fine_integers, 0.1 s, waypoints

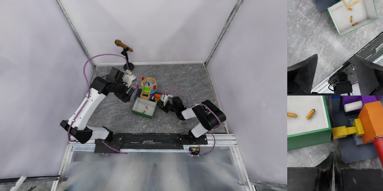R 255 -84 31, 45 77 -46, 86 -51 0, 2. L 220 155 283, 36 -35 -87, -69 -72 0, 70. Camera -173 0 971, 50 5 -87, 1 -100 -5
25459,-8370,3144,-20098,-11433,-12295,215,22020,15495,28266,26538,-10726,7152,6970

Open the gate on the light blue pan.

25784,-7514,3490,-19864,-11407,-12573,141,22028,15444,28202,26603,-10717,7197,7054
